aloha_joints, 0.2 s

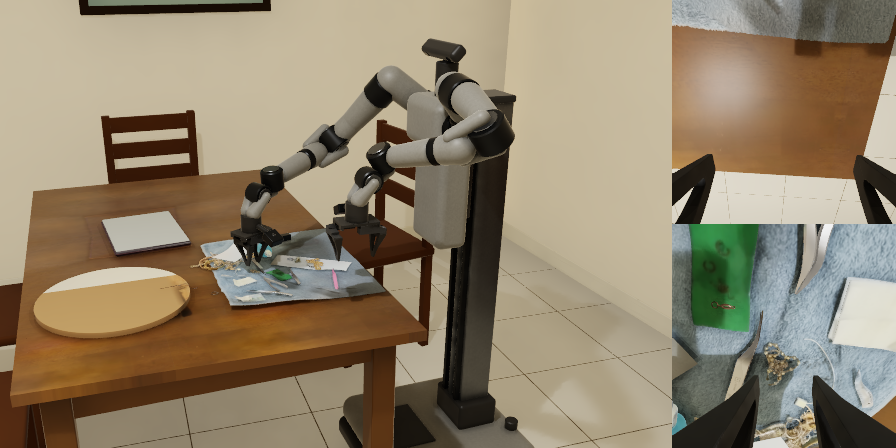R joints -34 28 -44 -89 -46 11 -84, 504 -111 39, 0 -1 -100, 89 45 0, 34. L joints -55 73 -74 -141 -6 58 -57, 313 181 144, 2 0 -100, -100 -1 -2, 89. Camera 916 1697 819, -32 -88 -34, -94 34 0
[-0.961, 1.272, -1.291, -2.461, -0.103, 1.012, -1.002, 0.99, -0.590, 0.497, -0.773, -1.559, -0.798, 0.188, -1.459, 0.37]

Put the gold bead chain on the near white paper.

[-0.961, 1.272, -1.291, -2.461, -0.103, 1.012, -1.002, 0.99, -0.599, 0.483, -0.797, -1.513, -0.790, 0.181, -1.427, 0.38]
